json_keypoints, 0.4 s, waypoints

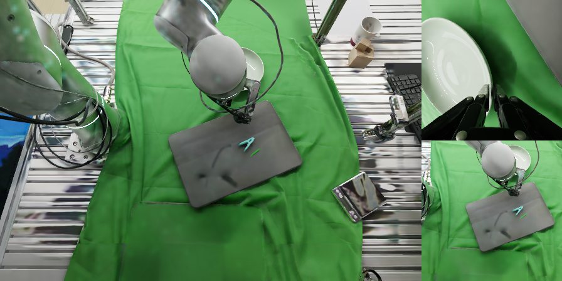R 420 151 35, 13 47 -87, -23 -84 -49, 4. Camera 363 -315 726, -1 37 -93, 100 1 -1
{"arm": {"points": [404.9, 94.2, 140.2, 422.7, 160.7, 41.2, 417.3, 140.6, 29.6]}}

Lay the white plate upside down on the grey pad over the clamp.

{"arm": {"points": [404.3, 94.4, 169.0, 421.7, 159.4, 69.1, 417.2, 142.6, 59.4]}}
